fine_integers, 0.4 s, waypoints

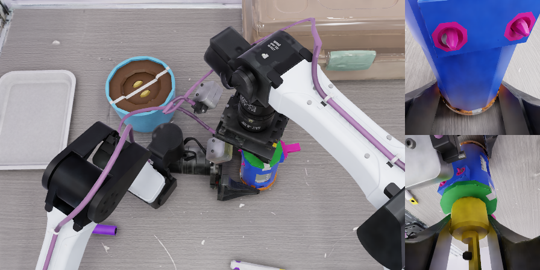R 307 -73 154, 3 4 -100, 92 -39 1, 43. L 309 -60 21, -6 -100 -3, -100 6 0, 76. Camera 0 8 856, 42 4 -90, 2 -100 -4
30714,-7349,15357,-26053,-17241,-736,4330,30871,-6001,2051,11854,-12555,11470,7578

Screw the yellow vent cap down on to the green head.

30844,-6636,15794,-25835,-17110,-1144,3046,31060,-5836,2045,11869,-12569,11513,6430
